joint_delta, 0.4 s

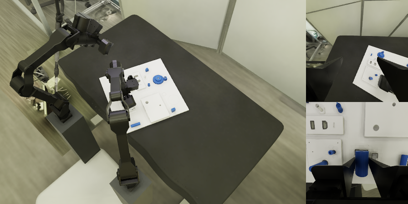R joints 52 121 96 -60 12 75, 286 59 53, 21 -9 -97, -40 -92 0, 28. L joints 1 69 74 -43 1 1, 352 255 293, 78 1 -62, 0 -100 -1, 86. Camera -127 -505 1178, 37 35 -86, 68 -73 0

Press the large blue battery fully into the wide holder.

R501502485519502500472
